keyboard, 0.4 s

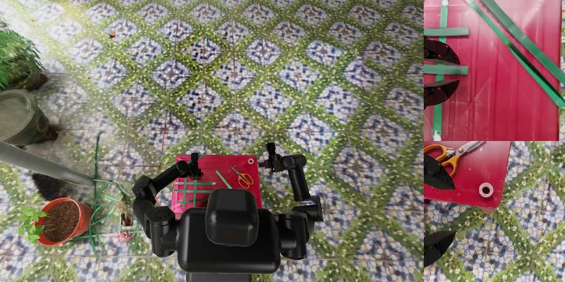R 365 1263 388, -4 96 26, 99 0 16, 67. L -111 1371 320, -2 100 0, 100 2 2, 25. Camera 1399, 0 91 41, 100 0 0

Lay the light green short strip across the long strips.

L> d58 r18 s3 q11 z2
